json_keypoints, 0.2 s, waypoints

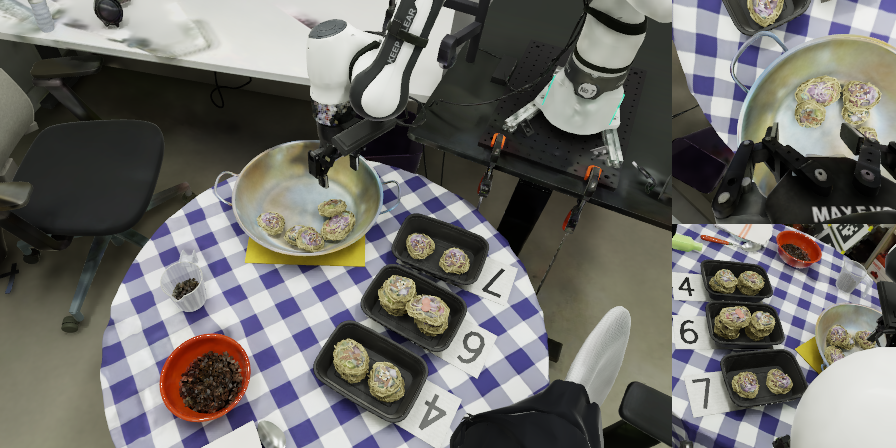R 372 -408 123, 9 12 -99, 93 -37 4, 83. Camera 1042 -60 958, -53 -28 -80, -47 88 0
{"arm": {"points": [362.0, -422.3, 241.9, 324.4, -389.2, 121.2, 420.3, -426.9, 125.1]}}

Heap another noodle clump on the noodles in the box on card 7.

{"arm": {"points": [369.6, -439.3, 234.0, 334.3, -400.0, 114.5, 429.8, -439.0, 118.1]}}
